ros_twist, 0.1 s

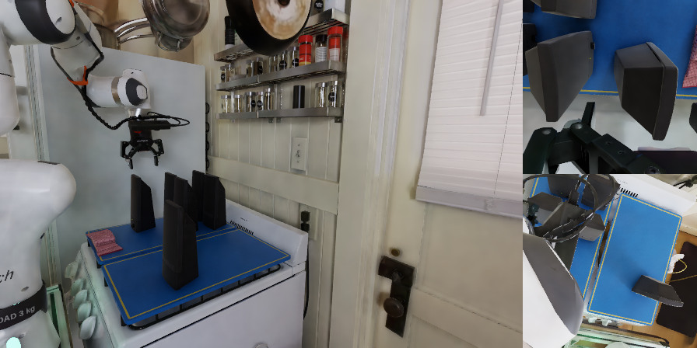R 381 416 281, 5 2 -100, -100 -2 -5, 87. Camera 72 -646 444, 63 75 -17, 77 -64 3

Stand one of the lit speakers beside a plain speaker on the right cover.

twist: {linear: {x: 0.004, y: -0.001, z: -0.001}, angular: {x: 0.00, y: 0.00, z: 0.00}}
gripper: {position: 0.087}
